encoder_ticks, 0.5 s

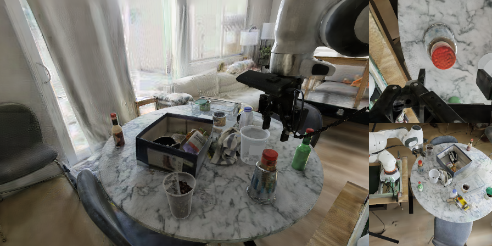R joints 41 -48 -33 -160 -27 114 140, 313 38 243, -1 0 -100, 93 -36 -1, 70. Camera 117 507 506, 71 -54 -45, -61 -79 -3
2512,1503,1675,226,1742,3351,3638,70

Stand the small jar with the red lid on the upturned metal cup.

done
